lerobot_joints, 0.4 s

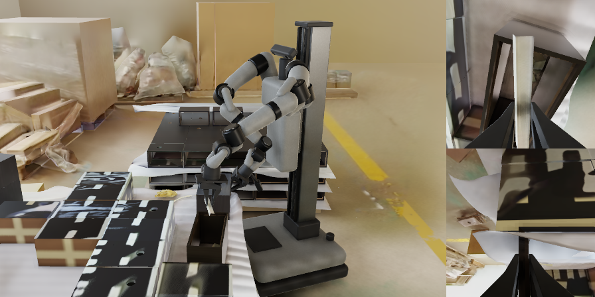R joints -68 -18 -132 -102 -31 77 -64, 257 51 39, 56 -22 -80, 38 93 0, 9. L joints -74 57 -80 -63 -1 -14 -60, 472 427 191, 9 3 -100, -98 16 -8, 15. Camera 852 1648 851, -31 -89 -34, -94 33 0
{"right_j1.pos": -67.8, "right_j2.pos": -18.3, "right_j3.pos": -132.2, "right_j4.pos": -102.3, "right_j5.pos": -30.8, "right_j6.pos": 77.4, "right_j7.pos": -63.6, "right_grip.pos": 10, "left_j1.pos": -74.1, "left_j2.pos": 57.5, "left_j3.pos": -80.5, "left_j4.pos": -62.7, "left_j5.pos": -1.1, "left_j6.pos": -13.6, "left_j7.pos": -59.9, "left_grip.pos": 17}

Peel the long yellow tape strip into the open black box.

{"right_j1.pos": -67.8, "right_j2.pos": -18.3, "right_j3.pos": -132.2, "right_j4.pos": -102.3, "right_j5.pos": -30.8, "right_j6.pos": 77.4, "right_j7.pos": -63.6, "right_grip.pos": 0, "left_j1.pos": -66.8, "left_j2.pos": 51.8, "left_j3.pos": -69.3, "left_j4.pos": -44.9, "left_j5.pos": -17.3, "left_j6.pos": -36.4, "left_j7.pos": -53.4, "left_grip.pos": 12}
